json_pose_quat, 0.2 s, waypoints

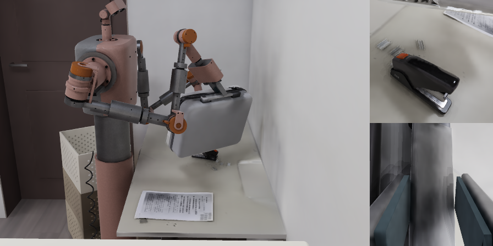R 491 -84 397, 56 20 -80, 63 -74 25, 25. L 411 236 170, 22 -91 -36, -89 -34 30, 78. Camera 518 -1776 879, -10 93 -34, 99 10 0
{"right": {"position": [0.491, -0.084, 0.397], "rotation": [0.012, 0.879, 0.360, 0.313], "gripper": 0.025}, "left": {"position": [0.411, 0.236, 0.170], "rotation": [0.417, 0.724, -0.397, 0.379], "gripper": 0.078}}

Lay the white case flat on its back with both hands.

{"right": {"position": [0.486, -0.083, 0.402], "rotation": [0.011, 0.887, 0.337, 0.316], "gripper": 0.000}, "left": {"rotation": [0.418, 0.724, -0.397, 0.380]}}
